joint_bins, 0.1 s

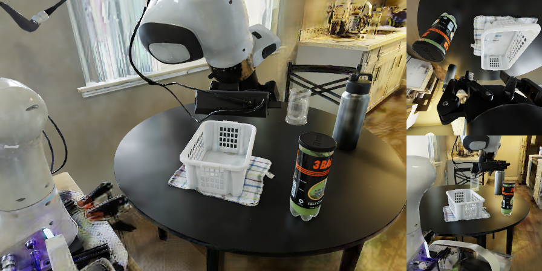R joints 15 -22 -47 -149 36 155 -89, 470 -212 260, 60 21 -77, -43 90 -8, 87. Camera 2 -569 490, 59 67 -45, 74 -67 -2

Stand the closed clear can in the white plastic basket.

139 125 111 134 136 124 116 255
